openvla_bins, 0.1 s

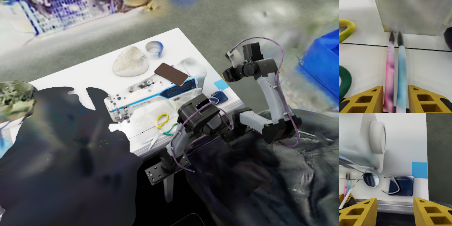R 279 -187 1096, -36 -6 93, 83 -47 29, 36. L 114 42 1250, -51 -26 82, 79 -51 34, 23. Camera 1100, 0 -52 -85

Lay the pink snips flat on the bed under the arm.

128 128 128 128 128 128 99 128 128 128 128 128 128 29
